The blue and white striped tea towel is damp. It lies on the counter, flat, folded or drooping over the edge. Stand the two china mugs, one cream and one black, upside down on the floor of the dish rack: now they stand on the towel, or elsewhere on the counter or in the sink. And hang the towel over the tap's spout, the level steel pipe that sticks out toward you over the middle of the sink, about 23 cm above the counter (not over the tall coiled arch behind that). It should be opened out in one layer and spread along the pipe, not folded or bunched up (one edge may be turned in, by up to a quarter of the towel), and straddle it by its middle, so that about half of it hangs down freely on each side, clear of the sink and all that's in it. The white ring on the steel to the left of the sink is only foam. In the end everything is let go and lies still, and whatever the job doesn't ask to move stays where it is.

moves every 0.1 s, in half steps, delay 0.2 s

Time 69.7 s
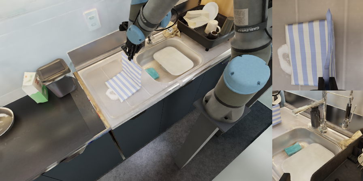C554 R647622480413547516519500598088 L484656423478596485579527555009

L544416574495500509492
L545420575495500509492
L552432576494500510492
L556440577494500510492
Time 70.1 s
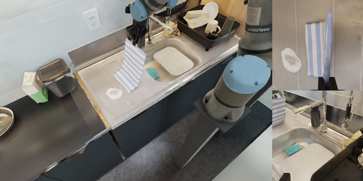C554 R647622480413547516519500598088 L491641437473595482578532554009

L566454580493500512492
L571464584490500513492
L575476584490500513492
L576478582490500513492
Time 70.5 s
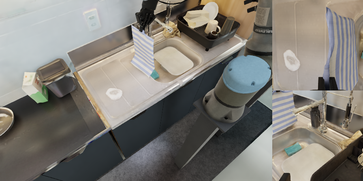C554 R647622480413547516519500598088 L502630451467592478576540552009

L573484576494500510492
L570488574495500509492
L566494569497500505492
L565498566
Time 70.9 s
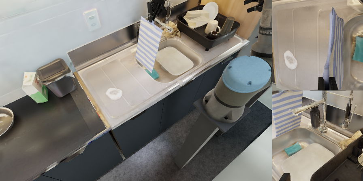C554 R647622480413547516519500598088 L516626465460588473572548550009

L564500563
L564502560
L565502559497500501492
L564504556496500502492
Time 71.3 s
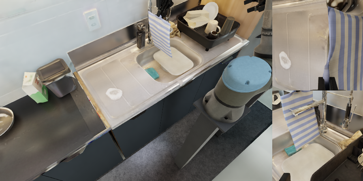C554 R647622480413547516519500598088 L527625477459587473571550549009

L568506554494500506492
L569506552496500507492
L571506549495500509492
L571506549495500509492
